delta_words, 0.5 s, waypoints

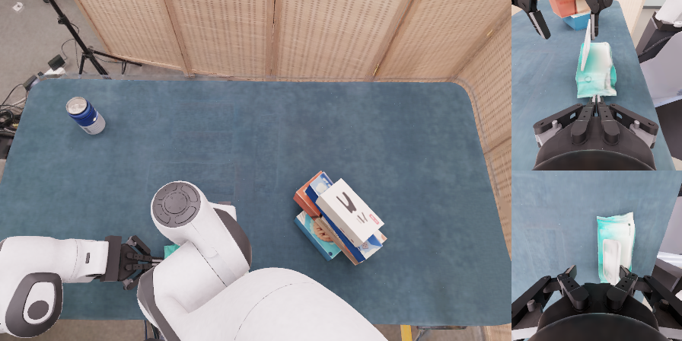R -139 767 122, -8 100 2, 3 2 -100, 85. L -251 836 66, 69 73 3, 4 0 -100, 1. Camera 864, 0 94 35, 100 0 0

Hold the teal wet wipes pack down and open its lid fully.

R left 5 down 3 away 55 tipnear 2 open 1 L left 1 away 1 tipaway 0 close 1
